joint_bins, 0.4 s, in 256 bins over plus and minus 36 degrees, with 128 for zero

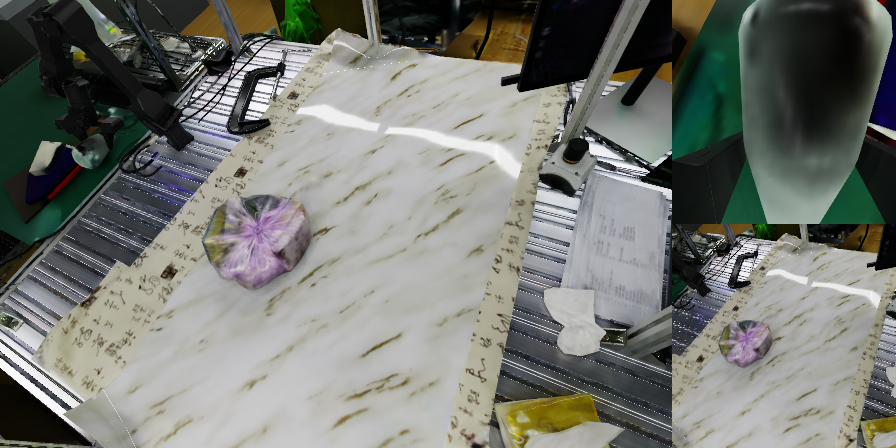R joints 23 103 53 -37 -22 -106, 249 175 -5, -9 37 -92, 78 60 17, 68. Camera -968 161 686, 48 -28 -83, -71 -68 -18

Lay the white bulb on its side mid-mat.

128 128 128 128 128 128 165
